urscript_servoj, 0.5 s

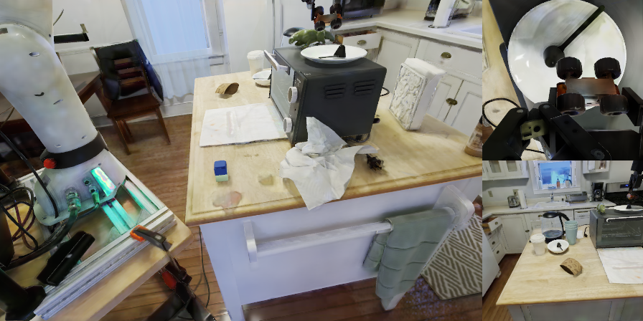R joints -8 23 -25 -83 13 108 -71, 618 -307 317, 10 2 -100, -61 79 -4, 67. Camera -41 -652 404, 53 60 -60, 70 -71 -9
servoj([-0.1381, 0.3963, -0.4325, -1.4521, 0.2282, 1.8881, -1.2447])
rq_move(60)

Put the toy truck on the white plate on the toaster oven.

servoj([-0.2066, 0.6365, -0.3631, -1.1642, 0.2771, 1.8186, -1.3477])
rq_move(175)
